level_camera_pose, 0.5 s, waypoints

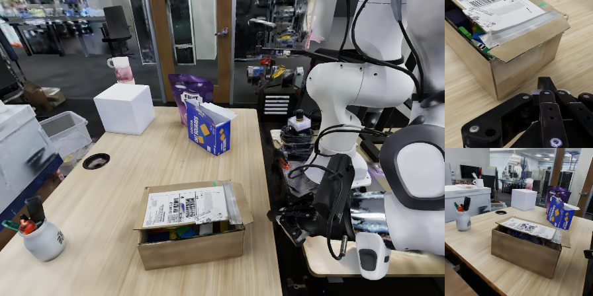R 116 421 304, -68 57 45, 54 -1 84, 0. Camera 537, 0 60 80, 100 0 0
R529605326432557545554499584000

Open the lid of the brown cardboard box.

R521611325431557544554499584000
